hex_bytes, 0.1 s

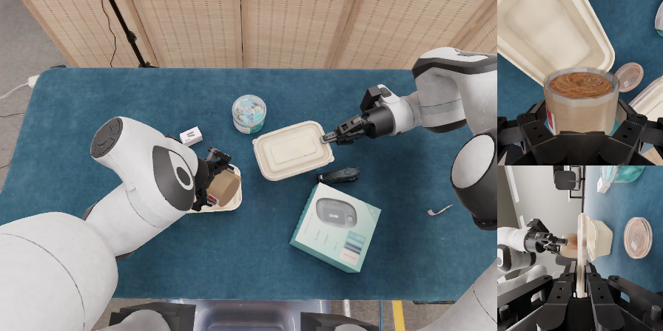R 201 709 347, -95 12 -30, 11 99 3, 8. L -67 701 220, 44 90 5, 51 -29 81, 78. Camera 845, 0 93 36, 100 0 0

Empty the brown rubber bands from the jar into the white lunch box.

800800800800800800FFB8558168337C96E66158CC
